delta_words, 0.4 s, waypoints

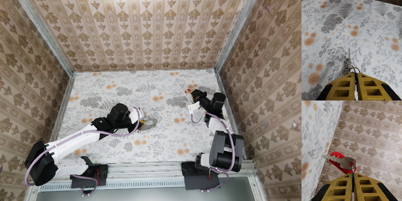R 232 773 542, -52 20 83, -28 -96 5, 2. L -52 796 364, 74 60 32, 42 -4 -91, 2. Camera 973, -1 85 53, 100 1 0

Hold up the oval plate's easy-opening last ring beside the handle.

R left 42 up 37 near 37 tipaway 19 ccw 12 tipright 3 close 2 L right 18 up 32 near 20 tipaway 3 cw 14 tipright 12 close 2
